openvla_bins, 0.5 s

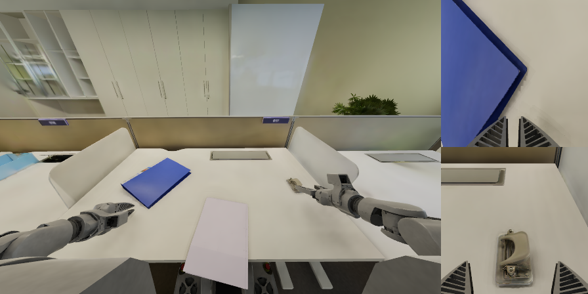R 449 210 641, -1 8 100, 100 0 1, 90. L -423 291 582, -1 23 97, 8 97 -23, 11. Base. Camera 582, 0 -87 -50

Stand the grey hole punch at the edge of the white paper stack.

128 128 128 128 128 128 192 100 128 120 171 169 150 54 128 128 128
